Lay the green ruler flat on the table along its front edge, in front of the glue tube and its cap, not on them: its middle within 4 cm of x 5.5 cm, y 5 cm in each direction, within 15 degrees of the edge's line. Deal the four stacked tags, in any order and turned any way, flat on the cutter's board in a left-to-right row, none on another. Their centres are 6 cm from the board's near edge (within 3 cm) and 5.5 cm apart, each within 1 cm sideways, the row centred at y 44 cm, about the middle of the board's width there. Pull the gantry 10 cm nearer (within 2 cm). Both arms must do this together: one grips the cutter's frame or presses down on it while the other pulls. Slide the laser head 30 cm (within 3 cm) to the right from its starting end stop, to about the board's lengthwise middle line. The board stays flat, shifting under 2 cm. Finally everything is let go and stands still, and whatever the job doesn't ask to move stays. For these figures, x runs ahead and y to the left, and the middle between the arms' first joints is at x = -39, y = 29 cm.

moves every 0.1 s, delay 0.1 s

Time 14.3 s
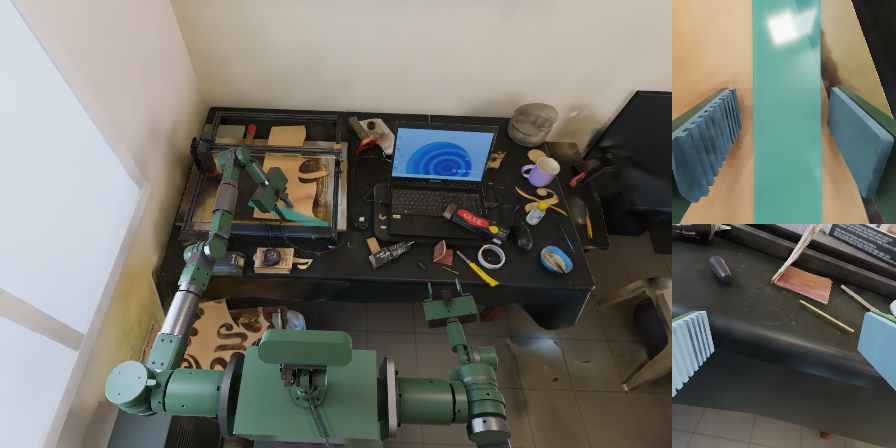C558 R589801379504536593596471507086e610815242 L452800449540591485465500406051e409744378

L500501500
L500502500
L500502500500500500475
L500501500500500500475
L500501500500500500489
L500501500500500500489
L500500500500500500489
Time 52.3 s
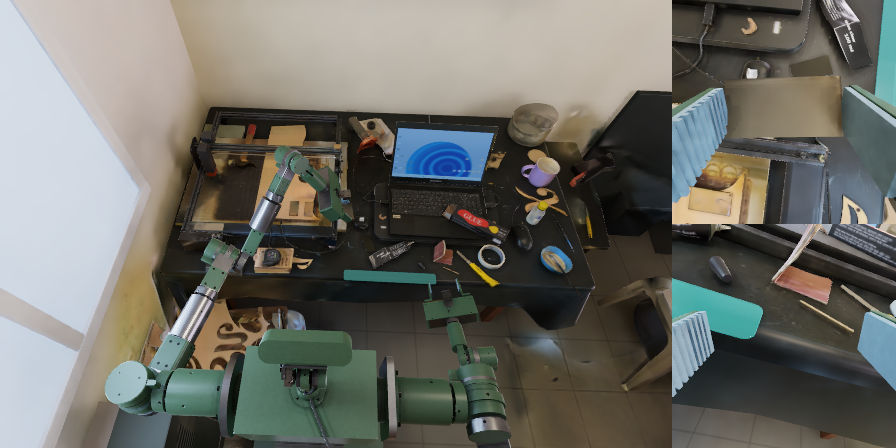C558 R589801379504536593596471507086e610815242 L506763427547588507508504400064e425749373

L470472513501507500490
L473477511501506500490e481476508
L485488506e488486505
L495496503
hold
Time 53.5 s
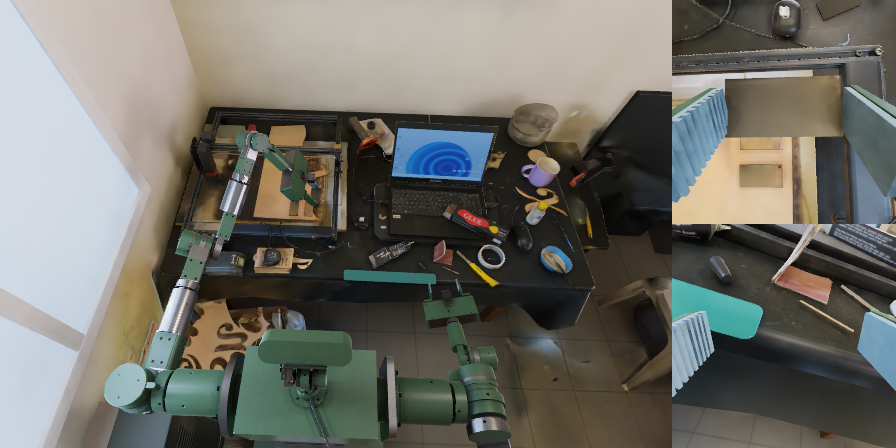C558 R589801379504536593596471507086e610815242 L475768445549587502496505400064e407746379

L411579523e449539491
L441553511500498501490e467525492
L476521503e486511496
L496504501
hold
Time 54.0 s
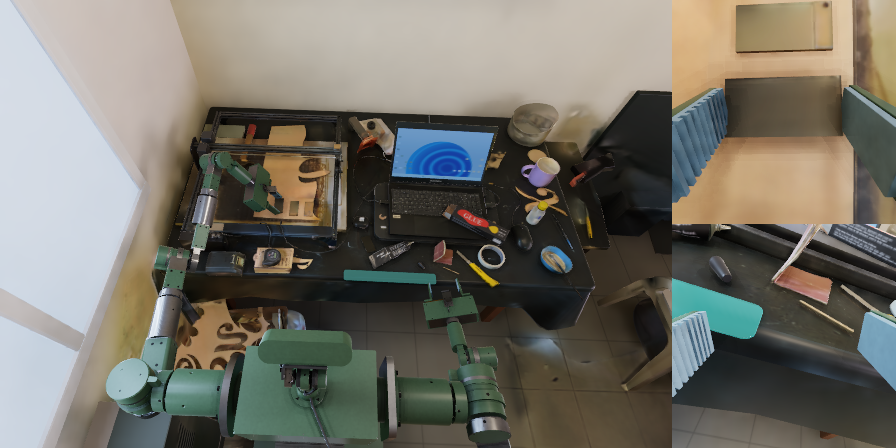C558 R589801379504536593596471507086e610815242 L444796454548588503499504400064e388760377

hold
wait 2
L500505500
L500510500
L500509500
L500507499
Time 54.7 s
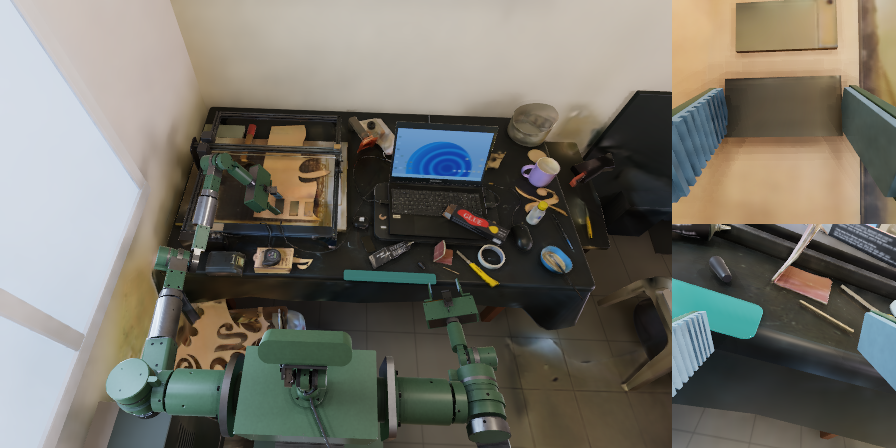C558 R589801379504536593596471507086e610815242 L445798455548588503498505400064e388761377

L500503500500500500514
L500501500500500500511
hold
hold
hold
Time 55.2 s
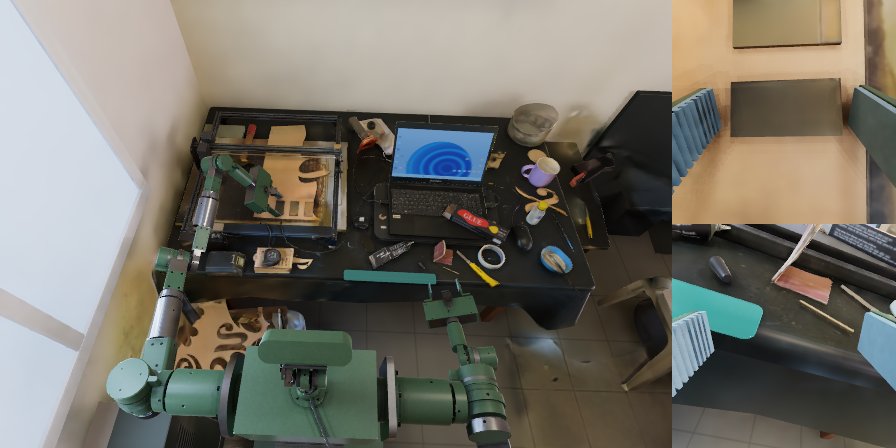C558 R589801379504536593596471507086e610815242 L445799455548587503498505400075e388761376

hold
L499495500
L499489500
L502480499
L504473499
L512463497499496501500
L519456494498492501500
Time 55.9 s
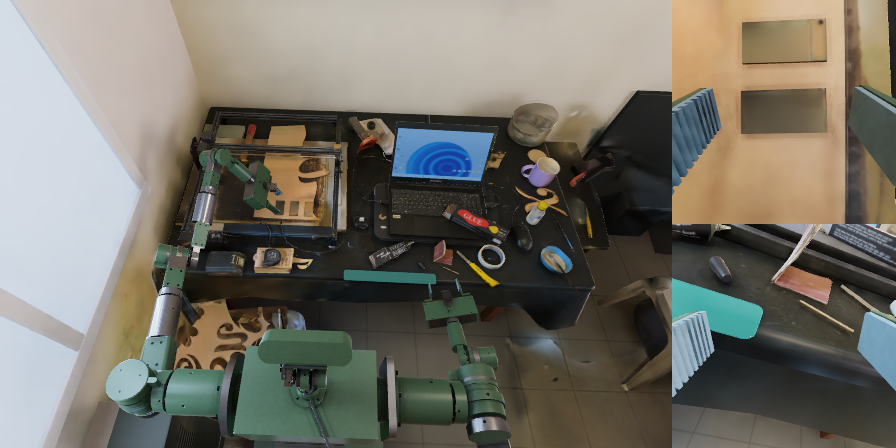C558 R589801379504536593596471507086e610815242 L445791454547588503500503400075e389757378

L526455491499491501500
L530458489499491502500
L534462487499491502500
L536464487499491502500
L538466487499491502504
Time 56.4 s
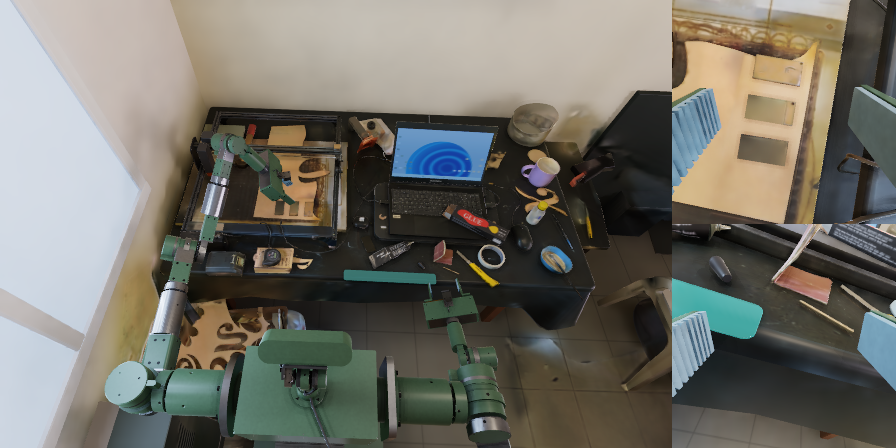C558 R589801379504536593596471507086e610815242 L460769448544589508518501402075e397749379

L539467486499491502500
L535472487499492501500
L531477489500493501500
L516488494500497501500
L504496498
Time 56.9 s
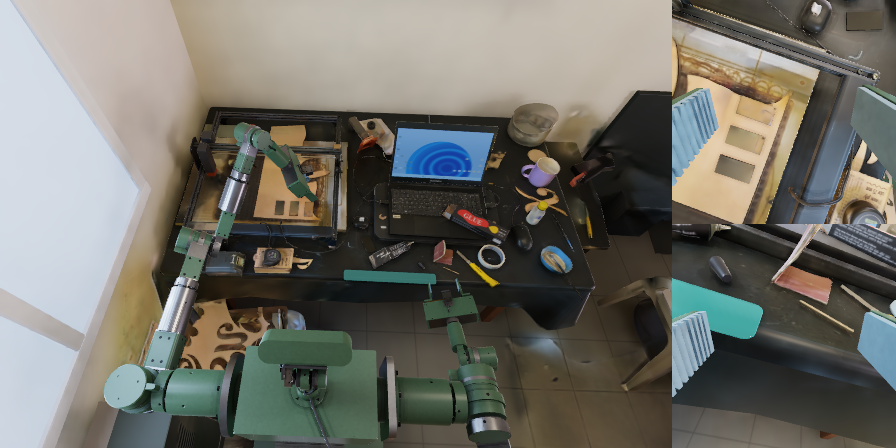C558 R589801379504536593596471507086e610815242 L477755441540591513532500405078e409741379

hold
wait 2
L515513498e509507498
L554546491499499501500e530523491
L595580475e553539480
L614593457e562546470
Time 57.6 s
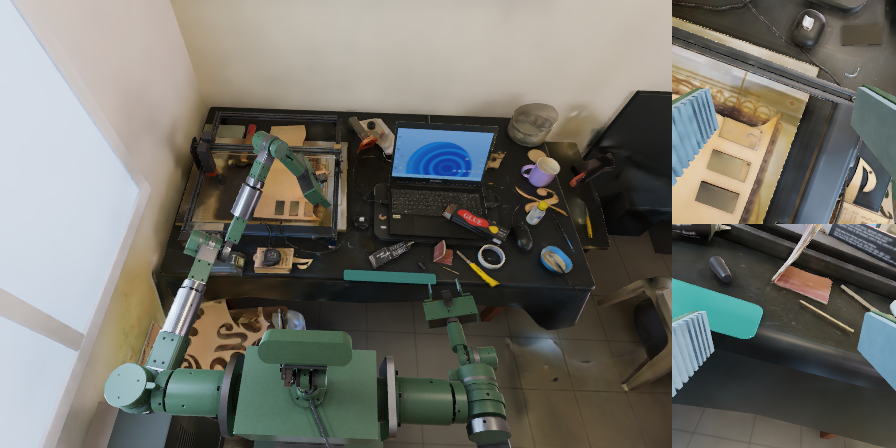C558 R589801379504536593596471507086e610815242 L493767438539591514533500406078e417745376

L606581448500501500500e557540467
L572550458501502499500e538525475
L530520481e515511489
L506504496
hold
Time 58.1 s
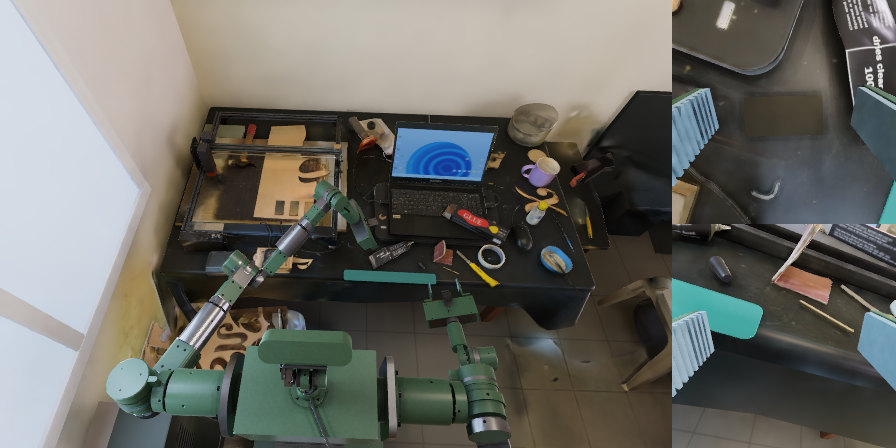C558 R589801379504536593596471507086e610815242 L529795419540591513531500405078e437761365

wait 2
L499505500502499495500
L497509500503499491500
L496515500501499494500
L498515500
L499515500
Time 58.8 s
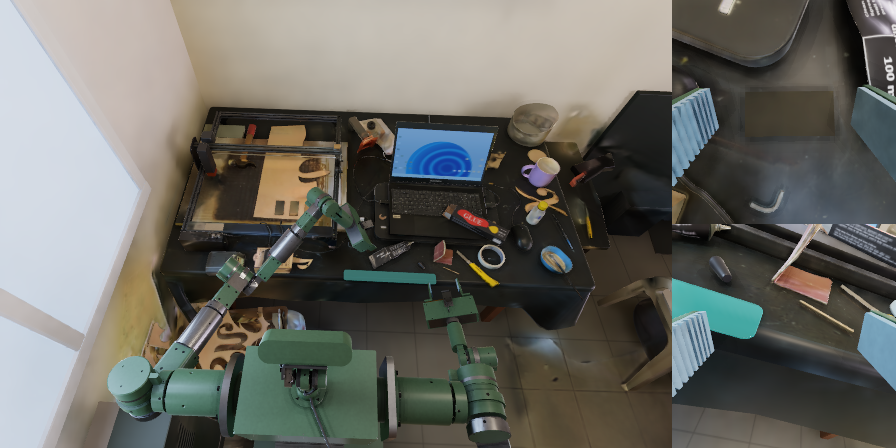C558 R589801379504536593596471507086e610815242 L528799420547587516533499406078e432769363

L500514500e504511492
L500515500e505511491
L501509499
L501505499
L500505500
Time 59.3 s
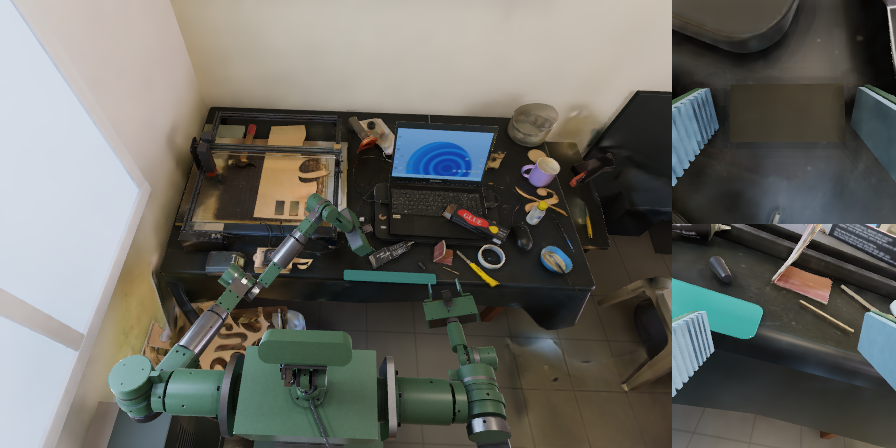C558 R589801379504536593596471507086e610815242 L528804420547587516533500406078e433773361

L500505500
L500504500
L500502500500500500475
L500501500500500500476
L500501500500500500489
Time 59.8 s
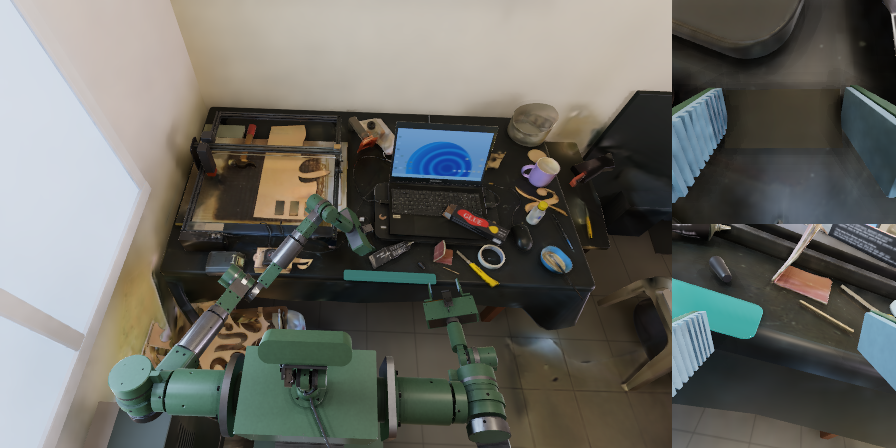C558 R589801379504536593596471507086e610815242 L529805420548586517533500406065e433774361

L499502499500500501490
L499501499500500501490
L499501499500500500490
hold
hold
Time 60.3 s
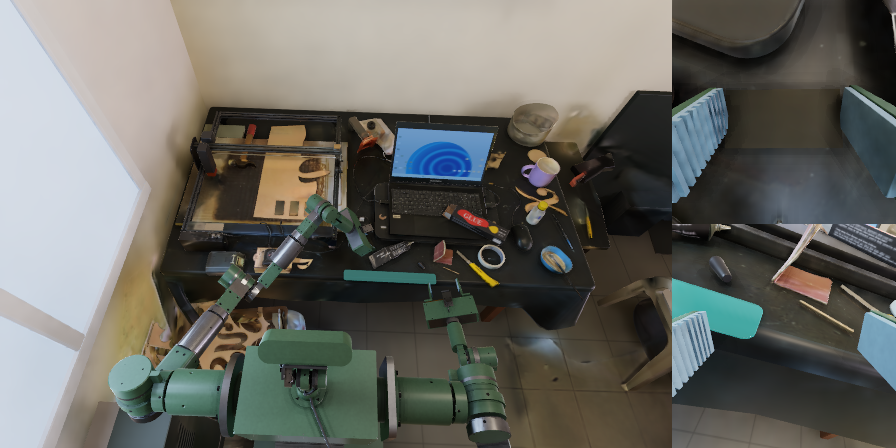C558 R589801379504536593596471507086e610815242 L528805420548586517534500406065e433774361

L500496500
L500490499
L497481500500502501490
L496473502501504500490e504488505
L486462506502509500490e497482510
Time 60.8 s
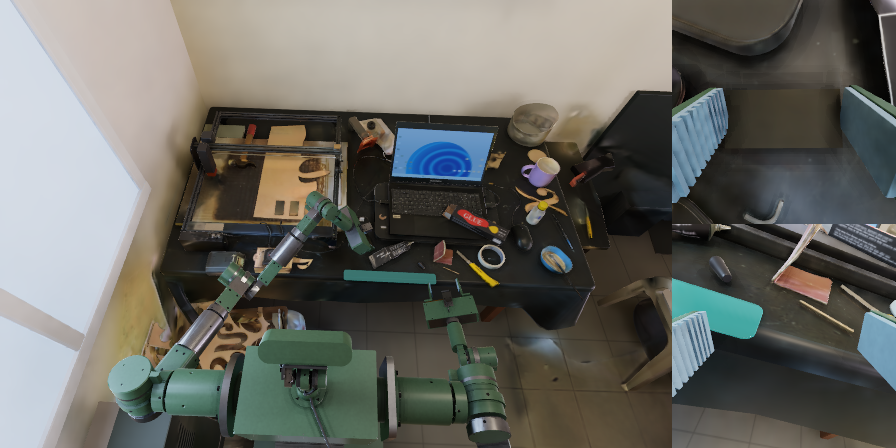C558 R589801379504536593596471507086e610815242 L527801420547587516532500405065e432771362

L476456507502514500490
L468456511502516500490
L463461513502516500490
L465468513501513500490
L469474511501511501490
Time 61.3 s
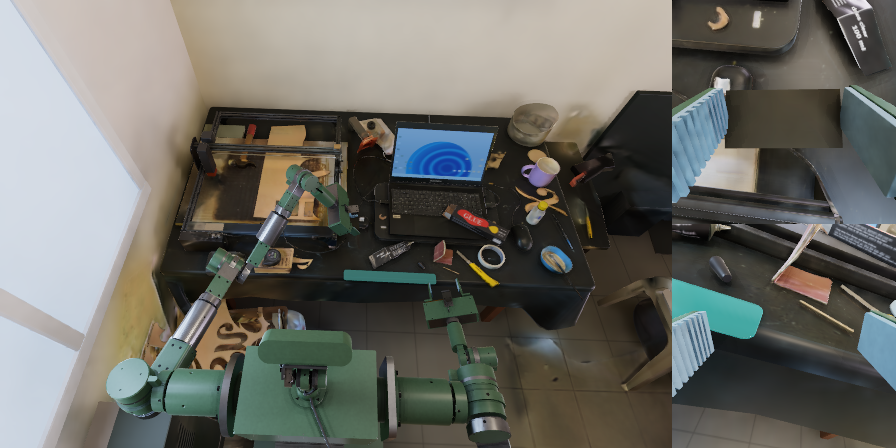C558 R589801379504536593596471507086e610815242 L513780425550587506505504400065e427760370

L483486506501506500490
L495495502
hold
hold
hold
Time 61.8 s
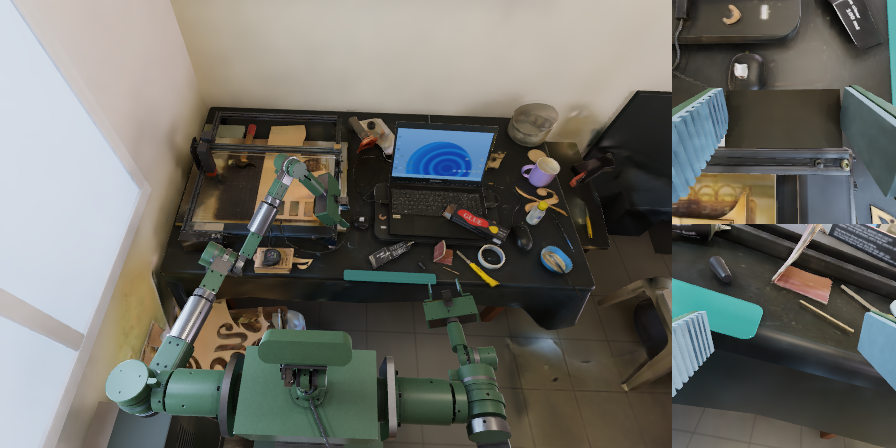C558 R589801379504536593596471507086e610815242 L507775427550587503498504400065e422755373

hold
L492502505e497500501
L471507519e486502503
L443514534500499501490e473505506
L418521543e462508506
L402527543e454510505
L393531536e450512503
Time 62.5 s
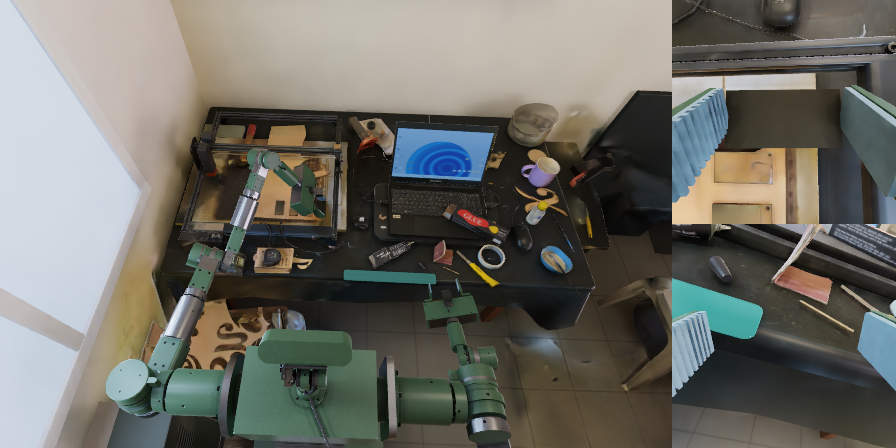C558 R589801379504536593596471507086e610815242 L481781443549587503497505400065e411757375

L395531527e450512500
L406528517e456509498
L426522509e465507497
L455514503500500500490e479504497
L483505500e492501499
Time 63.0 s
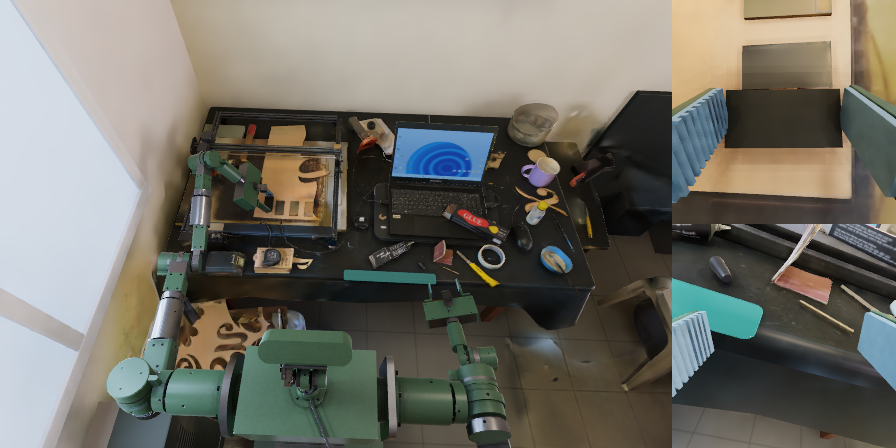C558 R589801379504536593596471507086e610815242 L435795455549587504499505400065e389762376

L497501500
hold
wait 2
L500505500
L500510500
L500510500
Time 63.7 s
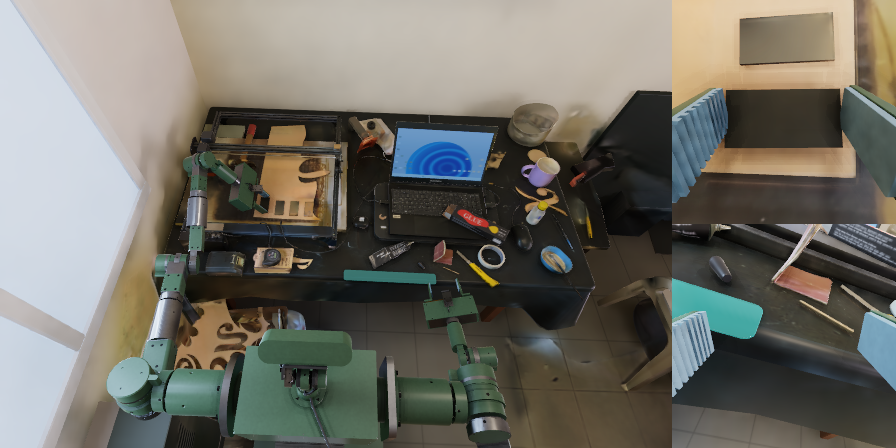C558 R589801379504536593596471507086e610815242 L432797455549587503498505400065e388763375

L500507500
L500503500500500500514
L500501500499500500510
hold
hold
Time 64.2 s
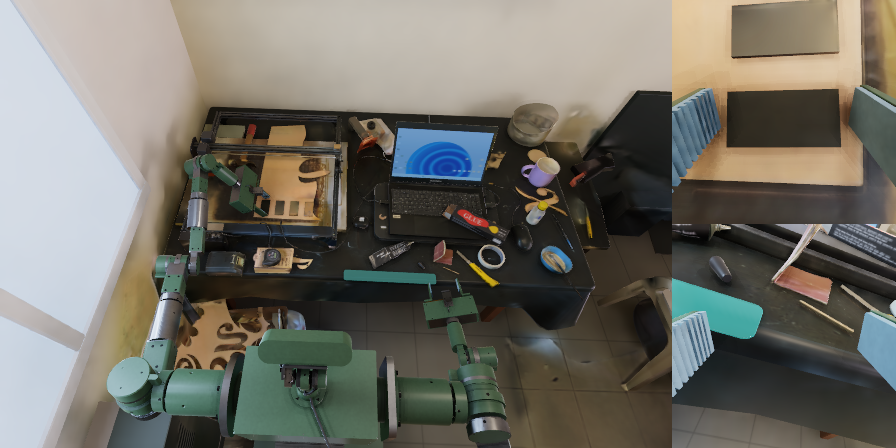C558 R589801379504536593596471507086e610815243 L432799455550587503498504400075e388764375

hold
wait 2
R495491502499499501494 L500494500
R491482504497497502494 L500489500
R490481505498497502487 L500489501502500500500
R491486504498498501489 L500492502503500501500
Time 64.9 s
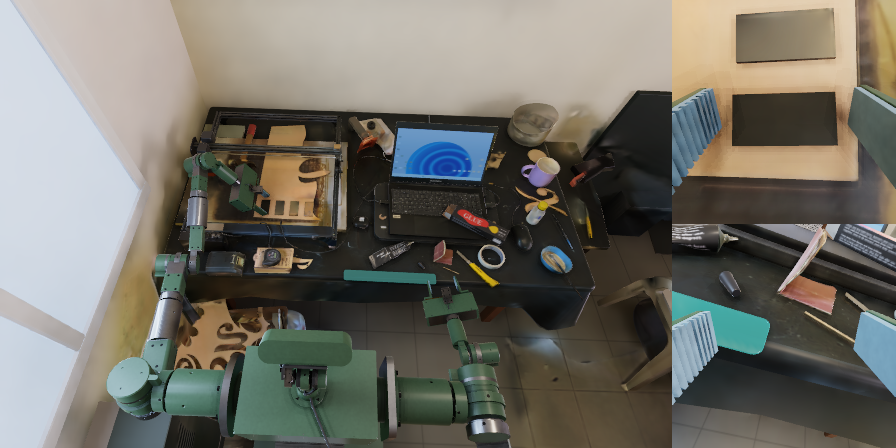C558 R586797380502539592596473510078e611817250 L432797455550587503498505400075e388763375

R491488504498498501500 L500494502502499502500
R491488505499498501500 L500494502502499502500
R491489504499498501500 L501494502503499502500
R490489504498498501500 L501494503503499502500
R492491504 L500496502
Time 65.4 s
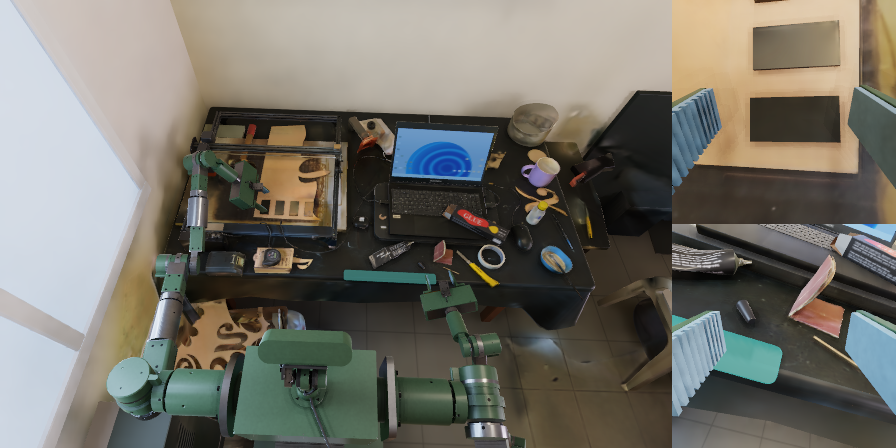C558 R582792382498542591596476514071e611820266 L433793456547588508499510400075e388763375

R483481508497496502489 L501484511507498505500
R472473511495494503489 L503472521513496509500
R467465515496493504485e473496599 L506467525516496510500
R466466515495493504488 L505470526516496511500
R466467515495494504485 L505471528515496511500
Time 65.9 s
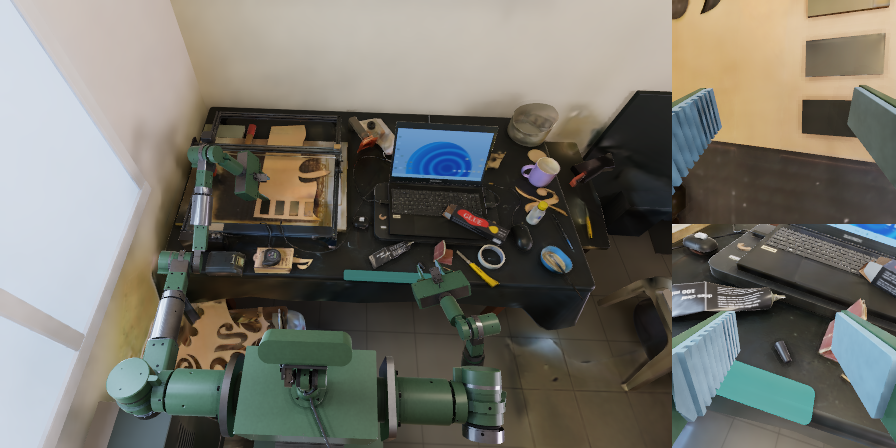C558 R570780387488549586595482524053e604819300 L434782465535590528502529404075e391761376

R465467515495494504488 L505470528515496510500
R465468515494493504485 L506470528516496510495
R465469514494493504488 L506471529516496511495
R465469514495494504485e481462553 L506472529515496511495
R465469514495494503488e485461546 L506471529515495510500
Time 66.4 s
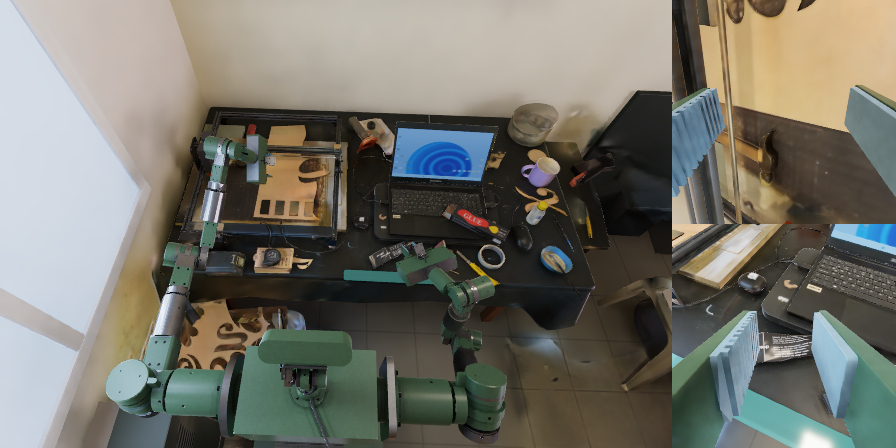C558 R552765395474557578593493536028e589805338 L437767480515582555501556417070e396755378

R471473512495494502488 L505475525513496509500
R473477510496494503491 L505479521511497508500
R485488505498497502500 L502488511506498504500
R496496501e504494504 L501496503
Re508498501
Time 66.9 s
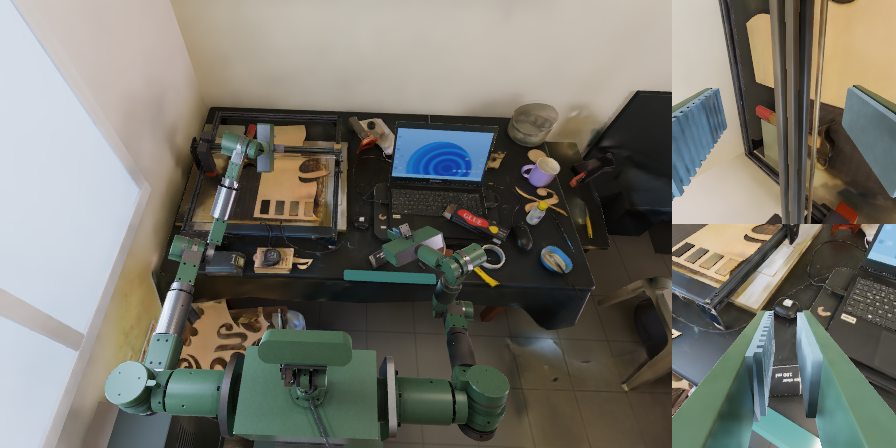C558 R540755401465561571590500544014e582791353 L440757490503571571497571429068e401750379

hold
hold
hold
R492502505499500501500e496501500
R471508517497499502500e482503498
R444517529494499503500e465505496
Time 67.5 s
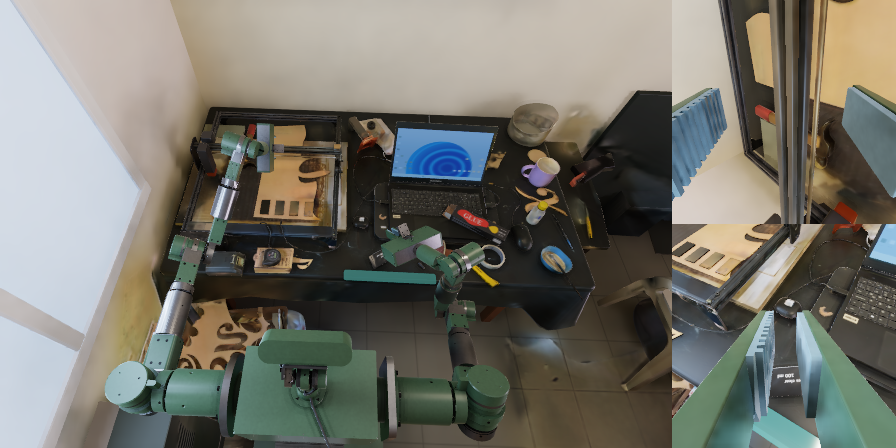C558 R537755403465561570590501544013e581791353 L440757490503571570497570429068e401750379

R422528535492499502500e453505494
R408538534493498499500e447505490
R404545528496498496500e446504487
R412545518498498494500e451502485
R429537509500498493500e460500487
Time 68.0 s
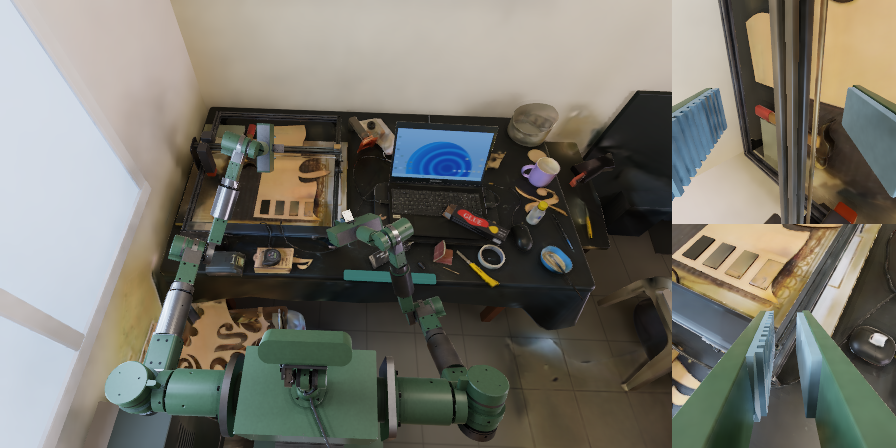C558 R496773421464569563589505546013e559794350 L440757490503571570497570429068e401750379

R456523503501498496500e476500491
R483509500e491500496
R497502500
hold
hold
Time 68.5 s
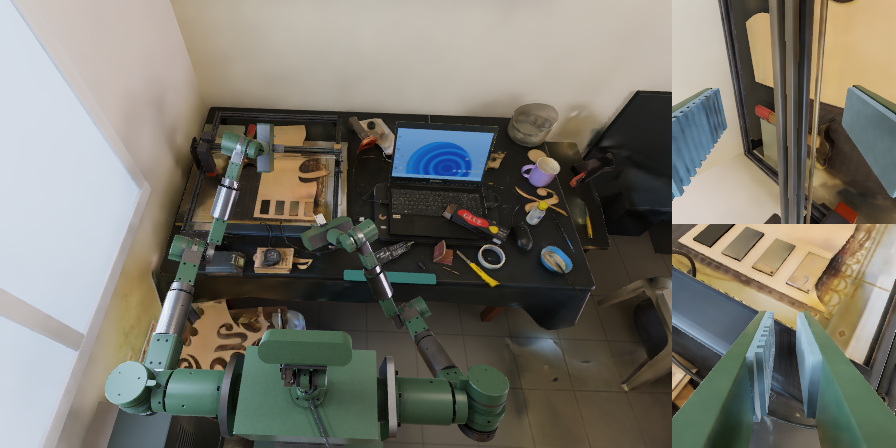C558 R480781423466570563588500548013e549794346 L440757490503571570497570429068e401750379

hold
R500502500
R500504500
R501504500
R501504500
R500505500
R500504500
R500504500
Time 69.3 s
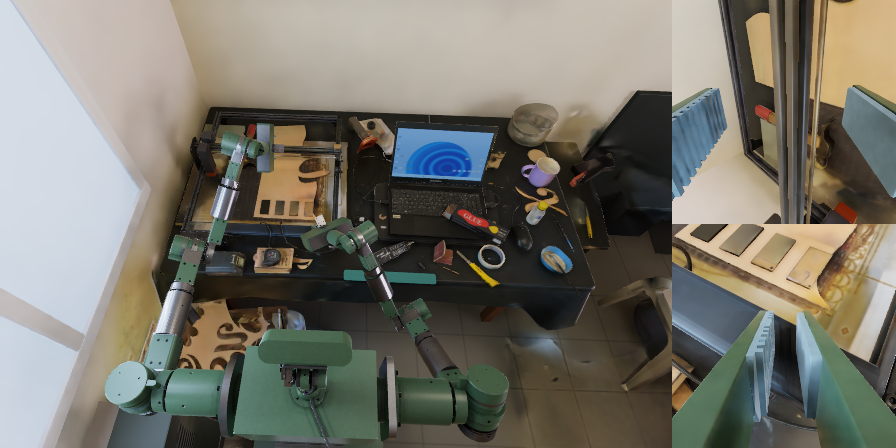C558 R480783423466570563588500548013e549795345 L440757490503571570497570429068e401750379

R500505500e506500502
R500504500e506500503
R500500500
R500500500
R501500500
